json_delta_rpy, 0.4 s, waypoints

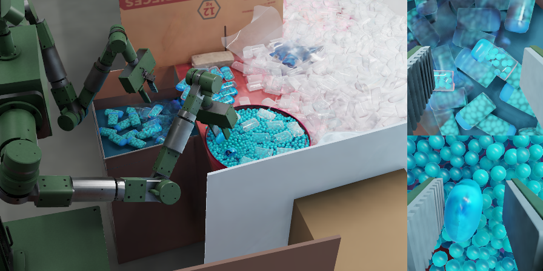R 593 -58 76, 35 10 -93, 69 -70 18, 33. L 416 266 18, 33 -6 -94, -61 -77 -16, 49. Camera 173 -1547 1461, 17 72 -67, 97 -24 0

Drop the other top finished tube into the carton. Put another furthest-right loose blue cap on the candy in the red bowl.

{"right": {"position": {"x": 0.0, "y": 0.0, "z": 12.0}, "rotation": {"roll": 0.1, "pitch": -0.4, "yaw": 0.0}, "grip": 0.38}, "left": {"position": {"x": 0.3, "y": 0.8, "z": 0.1}, "rotation": {"roll": 0.2, "pitch": 0.1, "yaw": -0.1}, "grip": 0.56}}
